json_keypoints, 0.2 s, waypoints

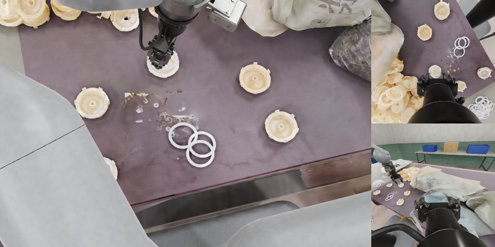R 300 -428 234, 73 34 -59, 41 -91 -2, 88. L 459 79 42, 7 9 -99, -79 61 0, 46. Camera 49 193 844, 32 -14 -94, -25 -97 6
{"right": {"points": [212.5, -468.8, 304.8, 277.8, -378.6, 234.8, 322.3, -476.8, 232.9]}, "left": {"points": [450.2, 68.6, 160.9, 432.5, 99.3, 41.7, 484.7, 59.5, 41.7]}}

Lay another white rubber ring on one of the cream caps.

{"left": {"points": [450.5, 67.3, 159.0, 433.1, 98.0, 39.7, 485.1, 58.2, 39.9]}}
